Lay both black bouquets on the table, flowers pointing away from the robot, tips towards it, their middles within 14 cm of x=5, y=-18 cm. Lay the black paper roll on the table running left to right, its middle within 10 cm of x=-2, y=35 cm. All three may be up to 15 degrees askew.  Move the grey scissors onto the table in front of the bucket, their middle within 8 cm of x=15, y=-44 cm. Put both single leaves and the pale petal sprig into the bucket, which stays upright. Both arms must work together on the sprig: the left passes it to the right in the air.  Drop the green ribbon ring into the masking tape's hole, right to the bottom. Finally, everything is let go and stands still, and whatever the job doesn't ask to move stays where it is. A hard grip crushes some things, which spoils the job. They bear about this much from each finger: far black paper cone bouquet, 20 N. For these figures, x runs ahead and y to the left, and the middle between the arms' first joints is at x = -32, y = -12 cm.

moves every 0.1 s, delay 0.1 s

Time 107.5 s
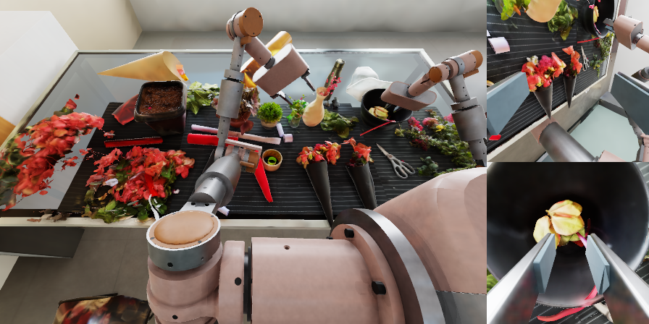C560 R664654405526587542586499448047e684629315 L553618383572569497569428497079e489621326

R506466482501500500530e499498501
R503477488501500500509e495500500
R502488494
R500497498
hold
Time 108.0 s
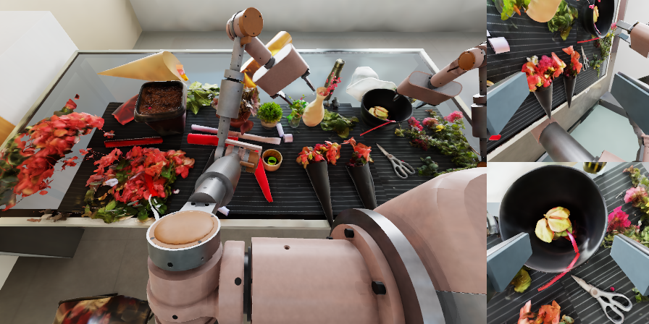C560 R666642400526587543585500448077e685627316 L553618383572569497569428497079e487623325

hold
L490510499501499502500e494505496
L461537495502499508500e478519485
L424569484503499516500e457533468
L392592468503500524500e438541450
L373598448503504530500e427540435
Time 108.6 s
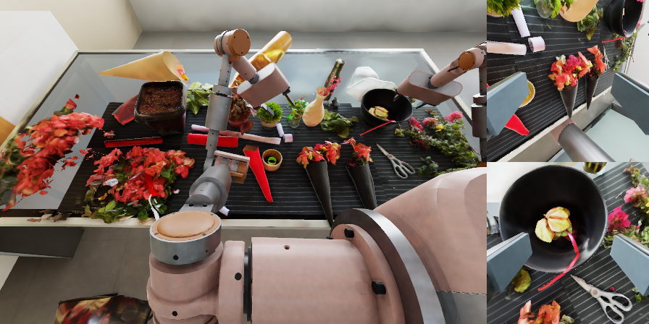C560 R666642400526587543585500448077e685627316 L526641378557582502582443493079e474631315

L420558462501503519500e454522457
L420548453499505520500e454514454
L399550434498511527500e442511440
L390547422495512530500e437504433
L417526436495512523500e451496446
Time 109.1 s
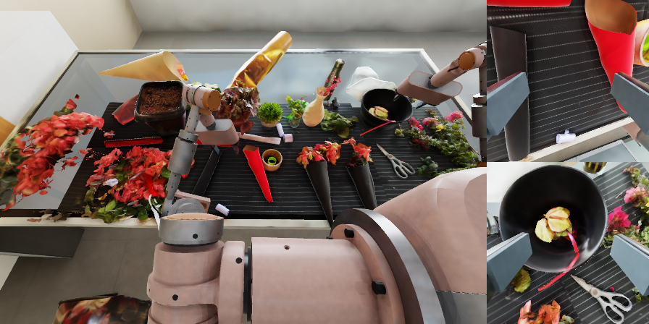C560 R666642400526587543585500448077e685627316 L476670350516599496596484479079e447640291

L449512459496508515500e470494467
L479504482498504506500e488497487
L495500496
hold
hold
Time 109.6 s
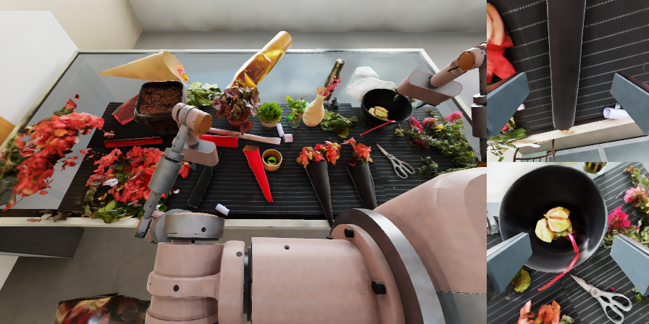C560 R666642400526587543585500448077e685627316 L462673340503600493596495472079e436640278

hold
L500502499501501501495
L499504499501501501495
L498508498502501501493
L498511498503501501493
L498512498504501501493
L498513498503501501493
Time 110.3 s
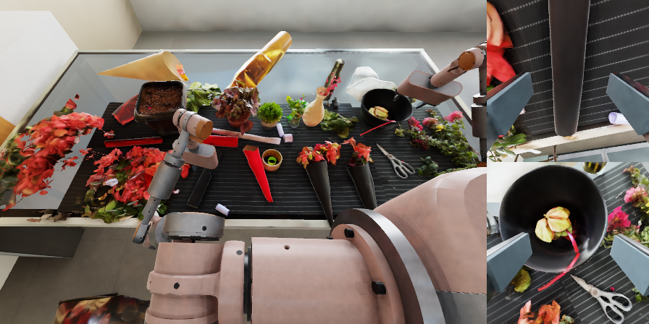C560 R666642400526587543585500448077e685627316 L461677340501600498596498471068e436640274

L499513498502501501495
L499513498
L500513499e507506493
L500513499e508507494
L501513500
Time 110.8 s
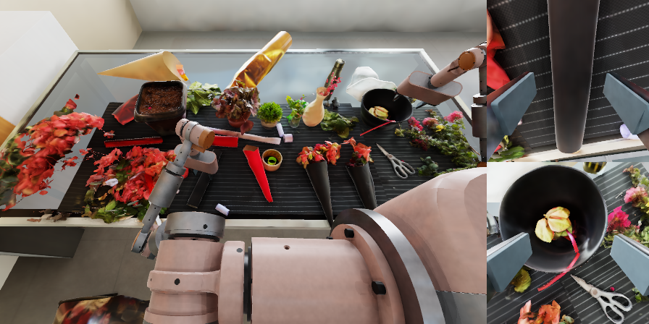C560 R666642400526587543585500448077e685627316 L461683339500600500595500470064e436642269

L500513500
L500512500
L500510499
L500507499
L500505500
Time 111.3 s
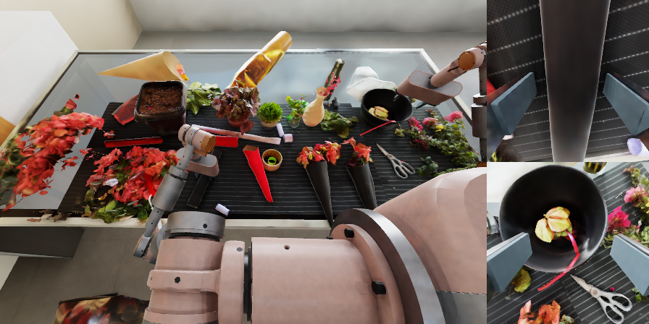C560 R666642400526587543585500448077e685627316 L461688339500600500596500470064e437643267

L500503500500500500495
L500501500500500500495
L500500500500500500493
L500500500500500500493
L500500500500500500493
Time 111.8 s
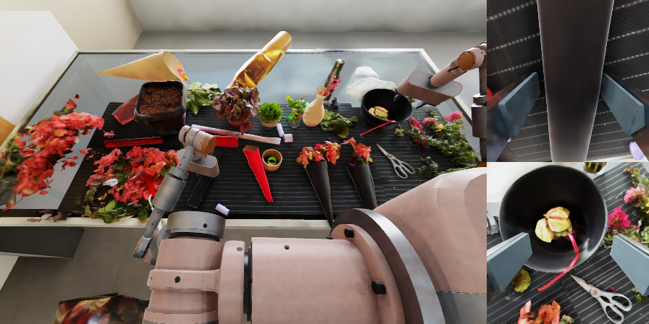C560 R666642400526587543585500448077e685627316 L461689339500600500596500470056e437644267

L500500500500500500493
L500500500500500500493
L500500500500500500493
L500500500500500500493
L500500500500500500493
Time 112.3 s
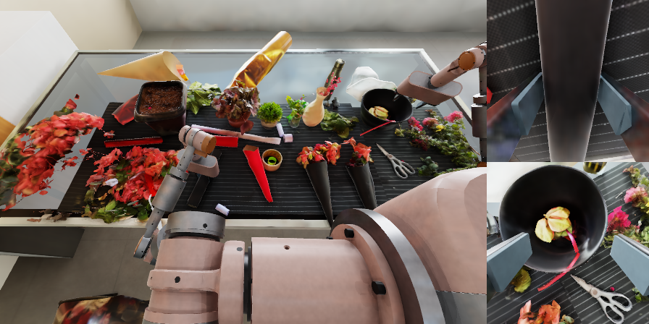C560 R666642400526587543585500448077e685627316 L461689339500600500596500470046e437644267

L500500500500500500493
L500500500500500500495
L500500500500500500495
L500496500500500500506
L500492500
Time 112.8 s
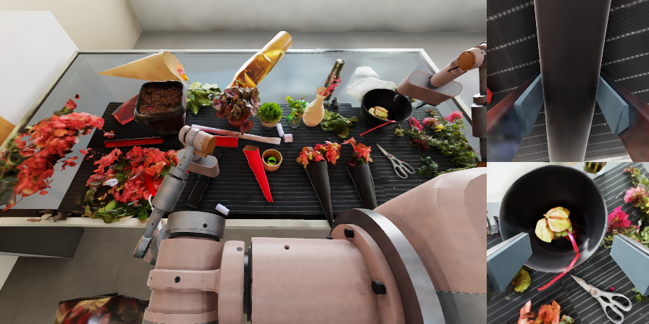C560 R666642400526587543585500448077e685627316 L461689339500600500596500470044e437644267

L500485500
L500479501e504501509
L500482501e506502508
L501487501
L501494501
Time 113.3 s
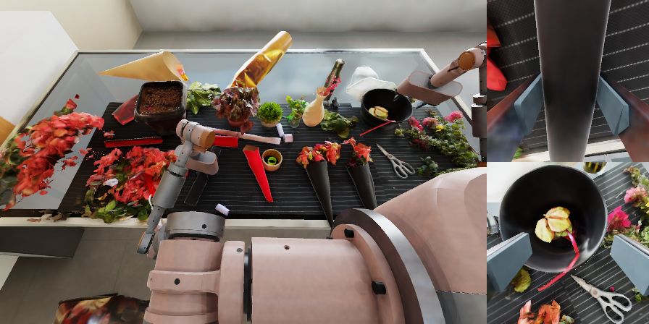C560 R666642400526587543585500448077e685627316 L461681339500600499595500470044e438644270

L500498501
hold
hold
L502500499499503500500
L503500498499506499500
L505500496498512498500
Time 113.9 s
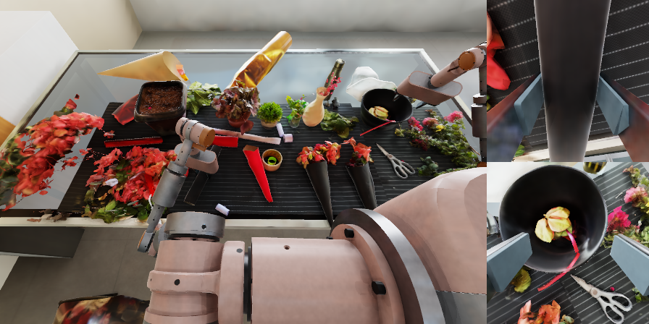C560 R666642400526587543585500448077e685627316 L461681339500600499595499468044e438643271

L507501495497516498500
L508501495497517498500
L508500495497518498500
L508500495496518498500
L508501495496518498500e498497507
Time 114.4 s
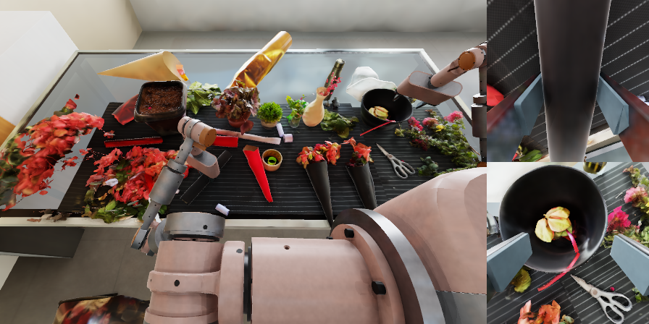C560 R666642400526587543585500448077e685627316 L465681336503600493581493441044e435641272

L508501495496518498500e499497507
L509501495497517498500
L509501495498518498500
L508501494498518498500
L508500494499518498500
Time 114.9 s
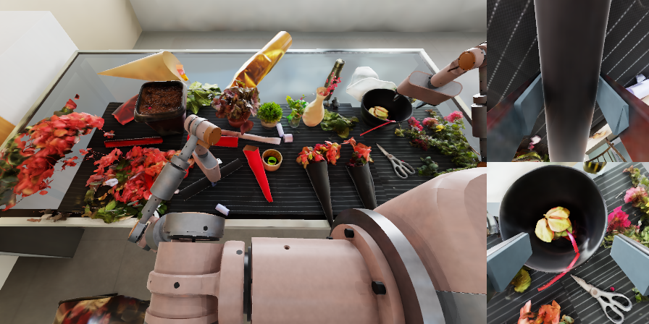C560 R666642400526587543585500448077e685627316 L470682333503599486554486417044e433638276

L509500495500518498500
L509501495501518498500
L509501495501518498500
L508501495500518498500
L508501495500518498500
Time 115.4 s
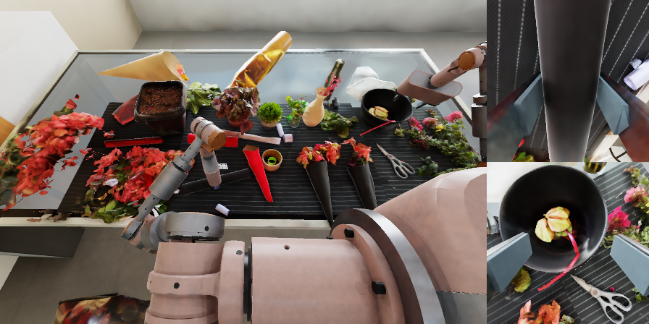C560 R666642400526587543585500448077e685627316 L474682330503599485523485404044e430636277

L508501495500517498500
L507502495500515498500
L504506497500510499500
L502510498500505499500
L501511499
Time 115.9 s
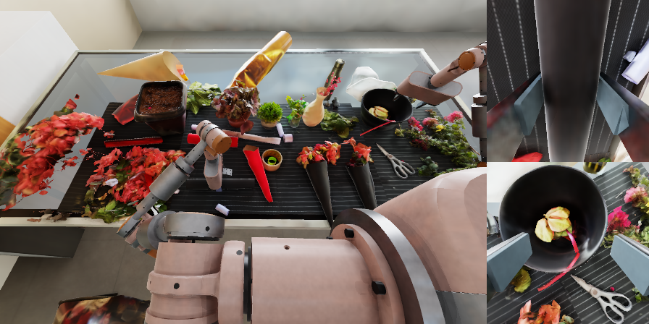C560 R666642400526587543585500448077e685627316 L477684329503599486500486401044e429635277

L500512499
L500510500
L500507500
L500503500500500500519
L500501499500500500519
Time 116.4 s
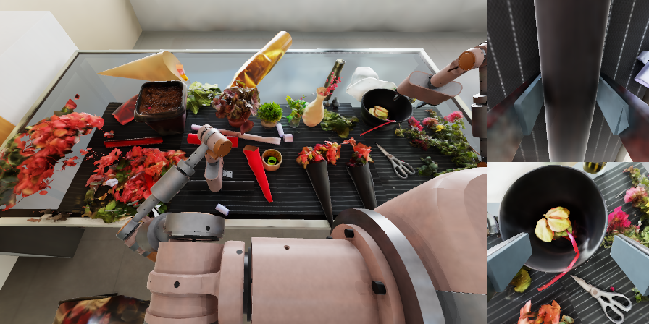C560 R666642400526587543585500448077e685627316 L477688329502599486500486401050e429635276

L500500499500500500506
hold
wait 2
L500495501
L500489502
L502480506
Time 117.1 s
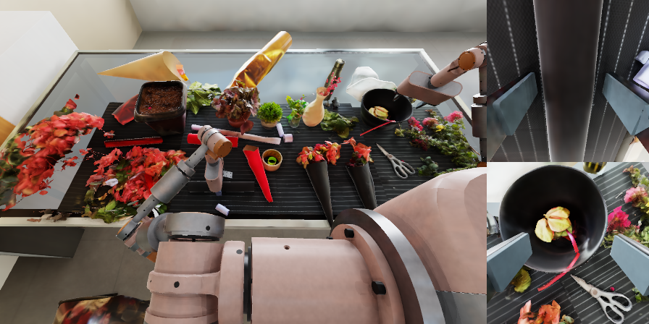C560 R666642400526587543585500448077e685627316 L477687328502599485499485401063e429635278

L504472510
L510469520501500500516
L516469527501500500516
L515477524500500500505
L511484517
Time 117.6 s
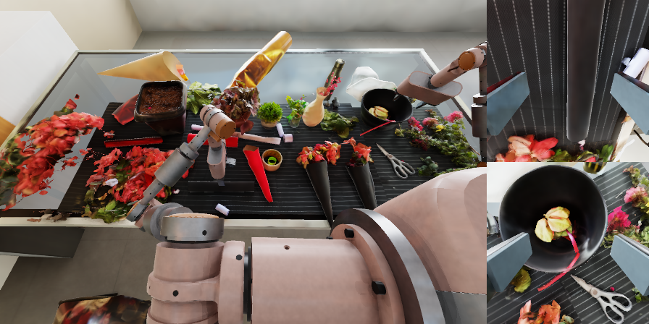C560 R666642400526587543585500448077e685627316 L481674337502599486499486401079e433633288

L506492509
L502497503
hold
hold
hold
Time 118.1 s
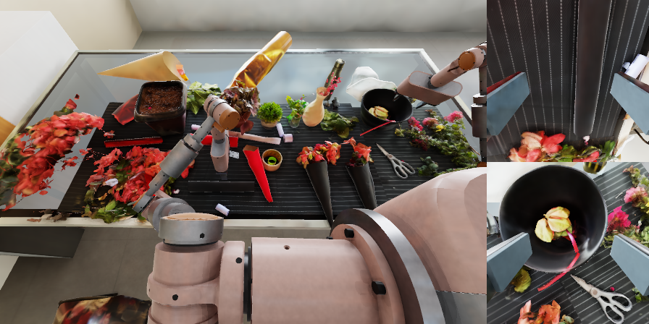C560 R666642400526587543585500448077e685627316 L484671340502599485499486401079e436632293

hold
hold
hold
hold
hold
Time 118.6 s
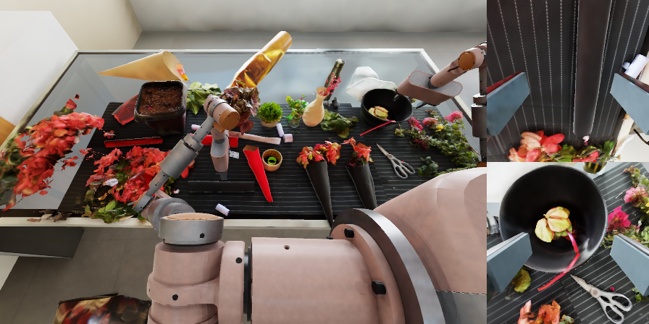C560 R666642400526587543585500448077e685627316 L484671340502599485499485401079e436632293

hold
hold
hold
hold
hold
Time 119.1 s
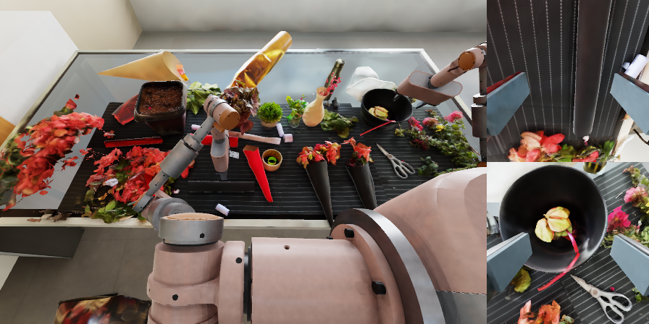C560 R666642400526587543585500448077e685627316 L484671340502599485500485401079e436632293

done
